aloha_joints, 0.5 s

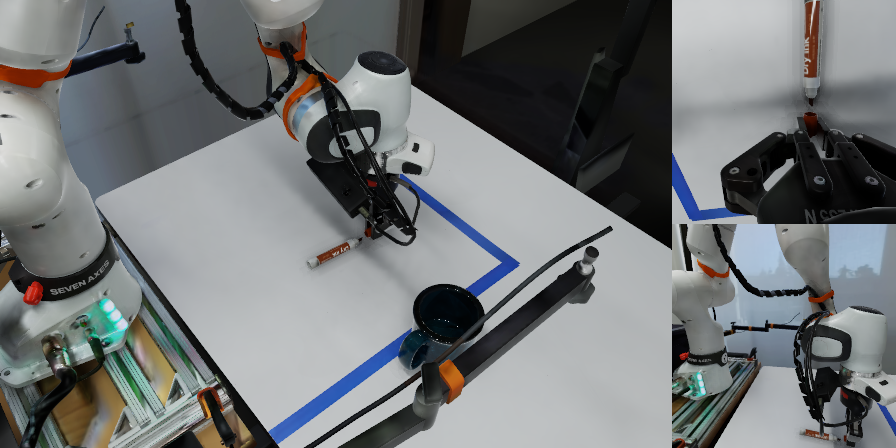R joints -15 26 1 -140 -3 167 -3, 466 -113 24, 1 0 -100, 14 99 0, 18. Camera -35 -633 804, 42 54 -73, 78 -62 0
[-0.269, 0.462, 0.023, -2.435, -0.053, 2.913, -0.056, 0.20]

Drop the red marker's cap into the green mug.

[-0.293, 0.216, -0.070, -2.474, 0.041, 2.693, 0.149, 0.00]
